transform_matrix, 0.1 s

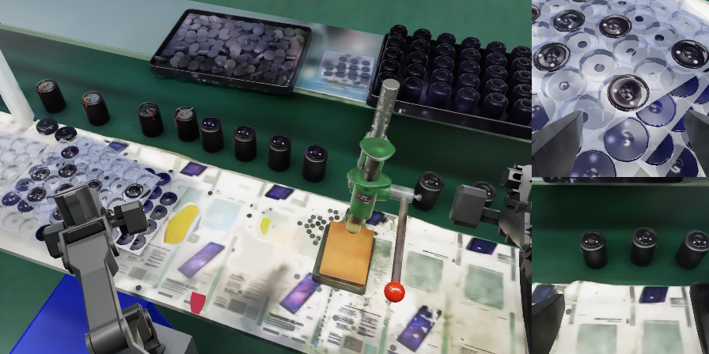R 354 -277 284, 77 1 -64, 1 -100 0, 86. L 195 463 120, 59 50 -64, 65 -76 -1, 61. Camera -188 -36 891, 61 21 -77, 32 -95 0
right matrix: 0.642 0.015 0.767 0.354 0.012 -1.000 0.009 -0.277 0.767 0.004 -0.642 0.284; gripper: 0.086
left matrix: 0.490 0.646 0.586 0.195 0.409 -0.764 0.500 0.463 0.770 -0.005 -0.638 0.120; gripper: 0.061

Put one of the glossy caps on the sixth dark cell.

left matrix: 0.469 0.666 0.581 0.229 0.419 -0.746 0.517 0.493 0.778 0.000 -0.629 0.086; gripper: 0.062
